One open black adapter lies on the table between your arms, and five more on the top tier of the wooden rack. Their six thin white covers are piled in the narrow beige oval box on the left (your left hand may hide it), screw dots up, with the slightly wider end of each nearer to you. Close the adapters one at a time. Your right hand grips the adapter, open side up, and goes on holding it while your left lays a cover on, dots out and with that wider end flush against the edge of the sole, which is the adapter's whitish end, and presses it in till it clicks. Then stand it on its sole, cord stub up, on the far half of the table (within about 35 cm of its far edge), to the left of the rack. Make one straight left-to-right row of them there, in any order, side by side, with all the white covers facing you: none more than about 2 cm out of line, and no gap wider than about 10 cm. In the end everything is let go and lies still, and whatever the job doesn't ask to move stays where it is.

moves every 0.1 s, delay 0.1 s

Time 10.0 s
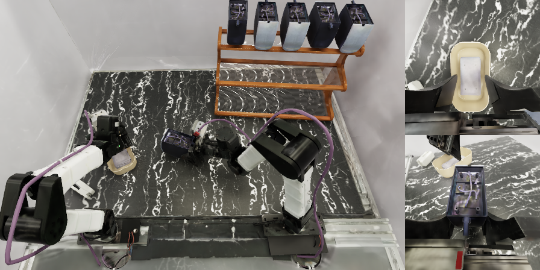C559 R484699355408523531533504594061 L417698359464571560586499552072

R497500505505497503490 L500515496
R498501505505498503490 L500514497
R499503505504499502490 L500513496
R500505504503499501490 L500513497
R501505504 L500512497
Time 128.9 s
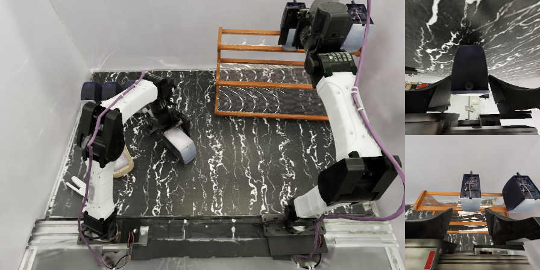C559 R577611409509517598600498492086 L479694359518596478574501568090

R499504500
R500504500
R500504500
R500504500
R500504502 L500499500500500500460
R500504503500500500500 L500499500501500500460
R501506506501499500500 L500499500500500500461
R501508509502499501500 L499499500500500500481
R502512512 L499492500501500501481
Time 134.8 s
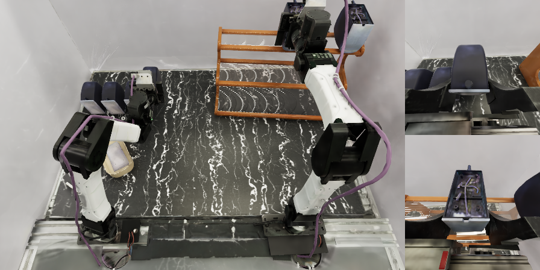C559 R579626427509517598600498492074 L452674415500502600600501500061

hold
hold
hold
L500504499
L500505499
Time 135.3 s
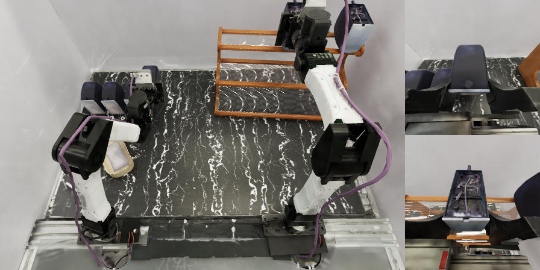C559 R579626427509517598600498492074 L452673415500500600600501500061

L500505499
L500505499
R500501501499500500466 L500508500
R500501501499500500466 L500510500
R500500501500500500475 L500517500
R501500501500501500480 L500525500498500499490
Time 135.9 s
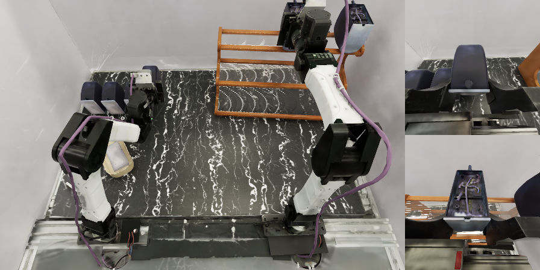C559 R579626426508517598600498492061 L452673415500501600600501500061

R501494500501501500480 L500534500497500499490
R500487500502500501480 L500544501496500499490
R501472499505501501490 L500553500494500500490
R501457499508501501490 L500558499493500500490
R500443496513501501490 L500554497493500500490
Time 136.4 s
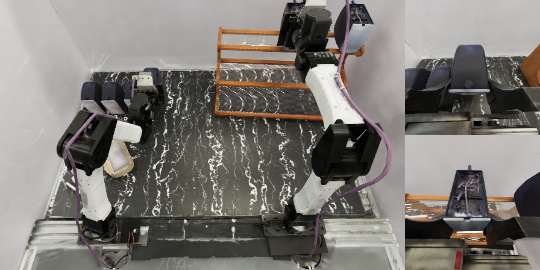C559 R579626426508519598600498492061 L452678415500501600600501500061

R501429495518501501490 L500548496495500499490
R500425481521501501490 L499540496496500499514
R500423466523501501490 L499535496497500499511
R498427443523501501490 L499530496497500499511
R498433426522502501490 L499545494490500501500
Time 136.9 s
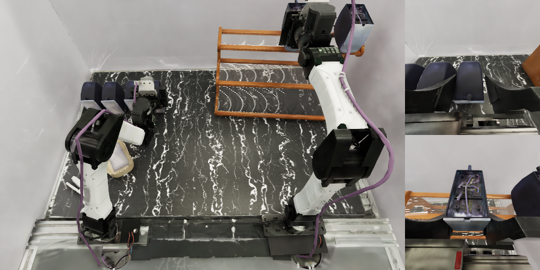C559 R579622420508523597600498492061 L452680416500496600600500500072

R497440419521502501490 L499559493484500502500
R494448421519502501490 L499565493482500503500
R485459432518499501490 L499566489481500503500
R479471441516498501490 L498566486480500503500
R463486458514494502490 L497565475479499504500
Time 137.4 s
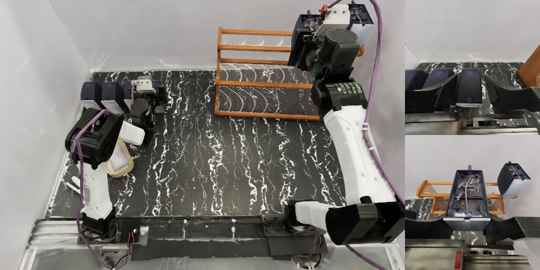C559 R577614389509515598600497491061 L452676417499489599600497500072

R451497471513491502490 L496564463478498504500
R439506482512487503490 L496553449477498505512
R433508488512485505490 L499535442479499504512
R431504490514485507490 L497529439474499504510
R430497491516485510490 L494537438467498505500
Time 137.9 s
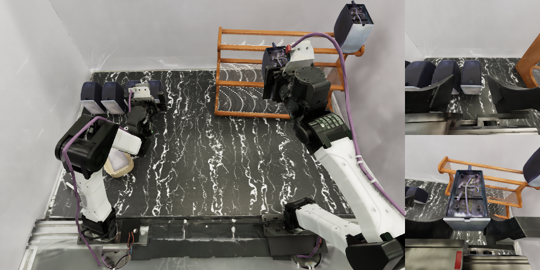C559 R555630375491522597599493511061 L452673404498491600600497501084

R428491490518486513490 L486560442456496503500
R427489490517486515490 L480583443447494502500
R426489491516486517490 L473601446441492501500
R424494493514486518490 L469610445437491501500
R423500494512486518490 L466605442436490500500
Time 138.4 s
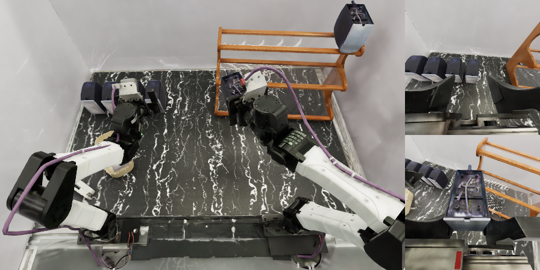C559 R528645366467524591593492536061 L449662390496507600599490505084

R421502492510486518490 L462590439437489498500
R419502490509485518490 L462578434437489496500
R418500489508484519490 L463574427436490494500
R419502488507485519490 L463573420432490491500
R420505487506484518490 L463572413429490489500
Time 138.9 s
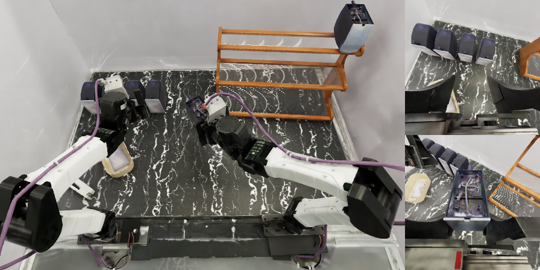C559 R502664360449530581583492555061 L437667381488544589597487520084

R432506489505487517490 L461566414429488487500
R443505491505489516490 L461560416430486486500
R461500496505494516490 L463561426435486486484
R473498500505497515490 L469564433440487486484
R481494501505499515490 L483569438449492488488
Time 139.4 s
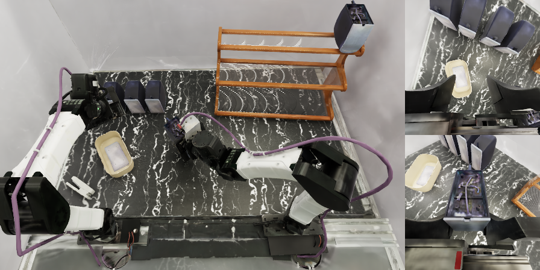C559 R486684355440537571574492567061 L419669371483578560590488541075

R484493501505500514490 L494569443456495490500
R484484502505500514490 L504569448464498491500
R482476502506500516490 L508570453469499493500
R481470503507500517490 L510569453470500493500
R481469503507500517490 L509567455471500494500
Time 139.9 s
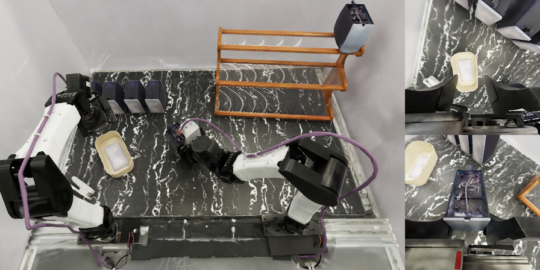C559 R487691354441540570573492567061 L413679366484589543587492549069

R482470503507500516490 L508556458473500494500
R482472502506499515490 L508549459474500495500
R483472503506500515490 L508545458474500495500
R486474504506500513490 L508545457474500495500
R489476505506500512490 L508545456473499495500
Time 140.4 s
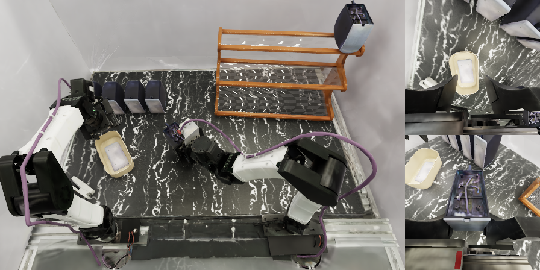C559 R485689354438537570573494568061 L414683366485589542587492549069

R492478506505501510490 L508545456473499495500
R493481505504501508490 L508541458474499495500
R495484504503501507490 L507531462478499496500
R496488504503501505490 L505518469483499497500
R497491503502500503490 L504508476489499498500
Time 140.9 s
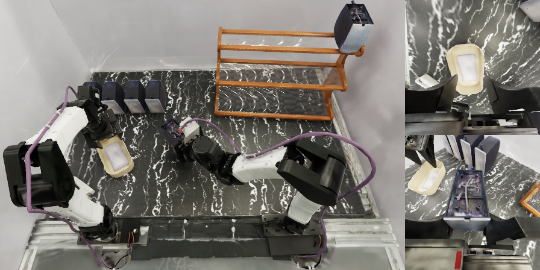C559 R482685355436530571574498568061 L415693360487595529587497549069

R499495502 L503503483492499498500
L502501487494500499500
L501501491496500499500
L501500495
hold
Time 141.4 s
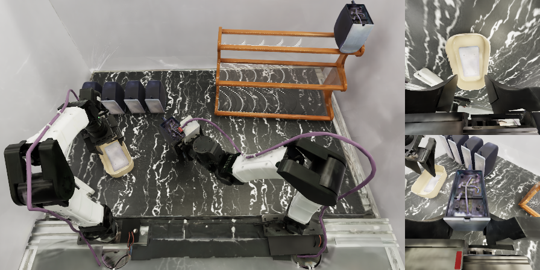C559 R482683355435527571574499567061 L416694355489597520587500550069

hold
L499499502
L499499503
L499499503
L499499503
L499499502
L499499502
L499499503
L500499502
L499499502
L499499502
L499499502
L500499502
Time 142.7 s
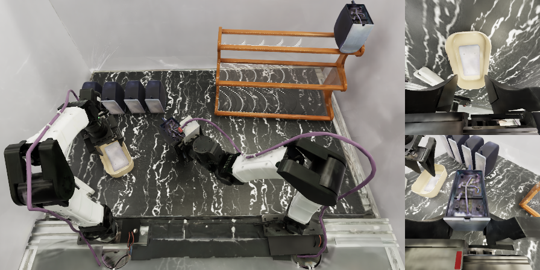C559 R482684355435528571574499568061 L416694355489597520587500550069

R499498500 L500499502
R499498500
R499498501
R500497501
R499500502501501502490 L499502502501499500500
R497502501502500503490 L498505504502498501500
R496511502502501504490 L497511505502497501500
R496520502503501505490 L496517505502495501500
R499531501502501503490 L496522501500495500500
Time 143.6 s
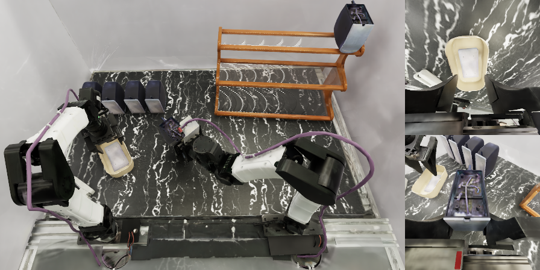C559 R481684355435526571573499568061 L415694357488597523586498550069

R503536499 L496524497499494500500
R505530498500501500490 L496519497499495500500
R505523498 L497518496499496501500
R505517498500501501490 L498517496498497501500
R505516498 L498518494498497501500
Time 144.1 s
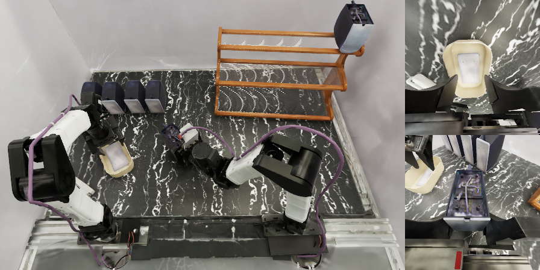C559 R480694356435527571573499568061 L415700358488596524584497554069

R506517497 L498517493497498501500
R507517497499501499490 L498515493497498501500
R508516496 L498514493497498501500
R507514496 L499515492497498501500
R507514496 L499516490497498501500
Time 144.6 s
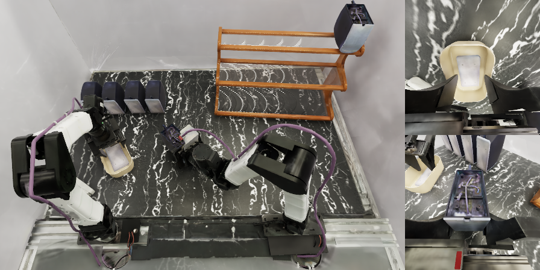C559 R480696356435526571573499568061 L415704358488597523584498554069

R508514496 L499514491497498501500
R508514496 L499512492497498501500
R508513496 L498509493497498501500
R507512497 L498508493497498501500
R507511497 L499507492497498501500
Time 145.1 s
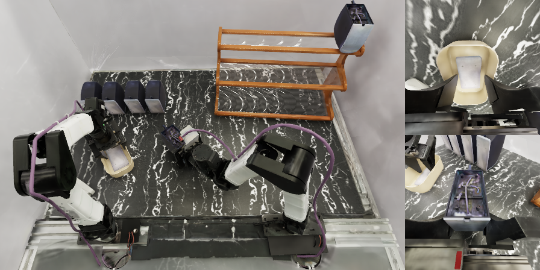C559 R480697356435526571573499568061 L415706357488597522584498554069

R506511497 L499507492497498501500
R504507498 L498507492498498501500
R503505499 L498506493
R503505499 L498504495
R502504499 L498501499
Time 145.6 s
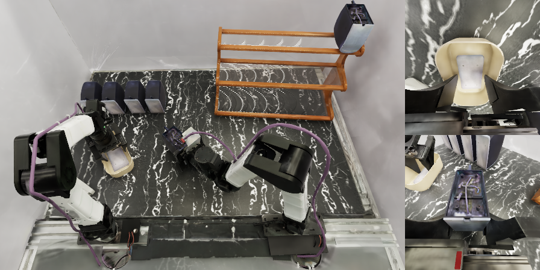C559 R481698355435526571574499568061 L415708355488597520583499555069

R502504499
R502504499
R501504498
R501504498
R501504498
R501504499
R501504499
R501504499
R501504498
R501504498
R501504499
R501504499
R501504499
R501503499
R501504499
R501504499
R501503499
R501503499 L500500500499501500472
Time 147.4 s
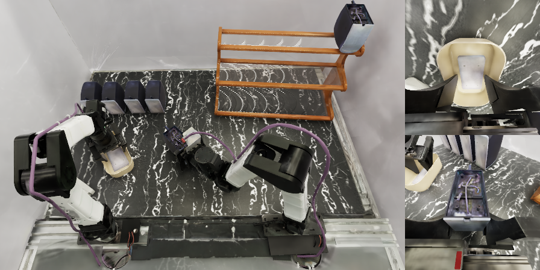C559 R482698355435526572574499567061 L414708355487597520583500556069

R501503499 L500500500500501500472
R500503499 L500499500500500500479
R501503499 L500499500500500500482
R501503499 L500492500500500500482
R501503499 L500486500500500500482
R500503499 L501470497498500500490
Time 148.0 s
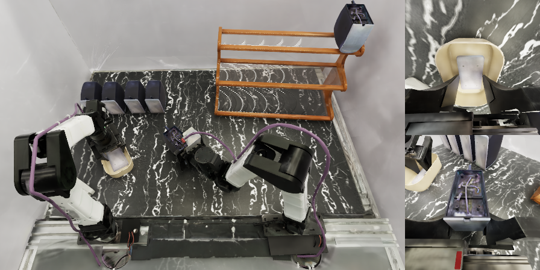C559 R482698355435526572574499567061 L414708355487597520583500556059

R500503499 L502455494497500499490
R500503499 L512442495496497499490
R501503499 L522436492496494499490
R500503499 L541437498497490499490
R500503499 L557441503497488499490
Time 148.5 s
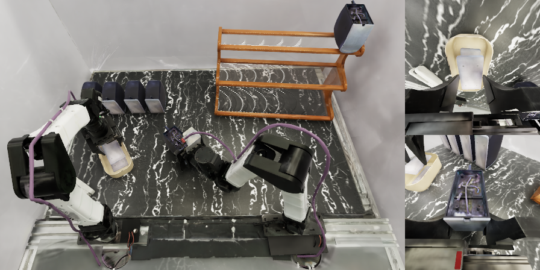C559 R482698355435526572574499567061 L416694356487598516581501558059

R500503499 L569449510498488499490
R501503499 L572457515499487498490
R500503499 L573473515497487498490
R501503499 L574483515497488499490
R500503499 L571489511498490499490
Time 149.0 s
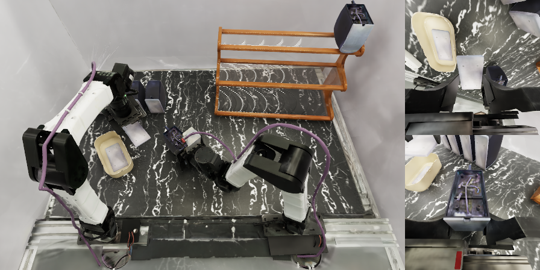C559 R482698355435526572574499567061 L444677365489598517577498563059

R500503499 L566492507500491499490
R501502499 L555495493500493500490
R501502499 L546496484500495500490
R501503499 L539498478499496501490
R501502499 L536498479500497501490
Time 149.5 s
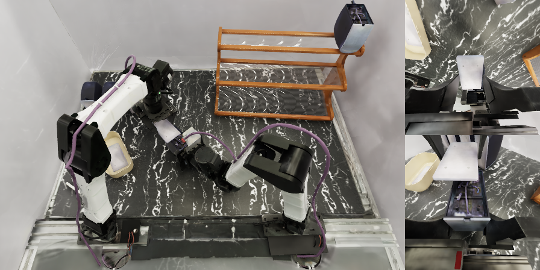C559 R482698355435526572574499567061 L468677366490598515575498566059

R501502499 L526498484
R501502499 L519498489500498501490
R501502499 L509496494
R501502499 L504495497
R501502499 L502494498
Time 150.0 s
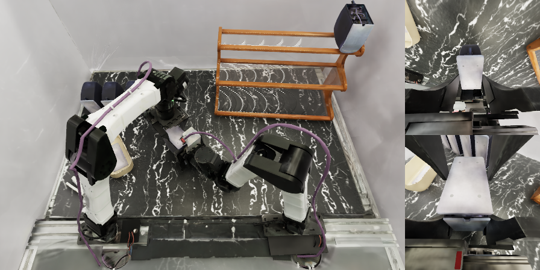C559 R482699355436526572574499567061 L477679361489598514574498567059

R501502499 L502493498
R501502500 L502494498
R501502499 L502494498
R501502499 L502494498
R501502500 L501496497
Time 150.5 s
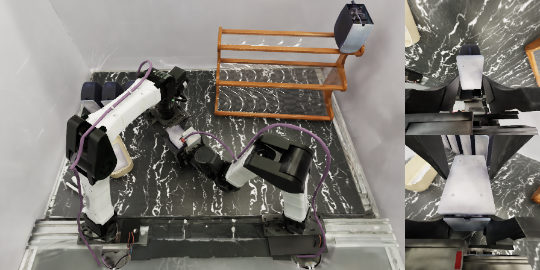C559 R482699355436526572574499567061 L477678361489598515573498568059

R501502500 L500498498
R501502499
hold
hold
R501502500
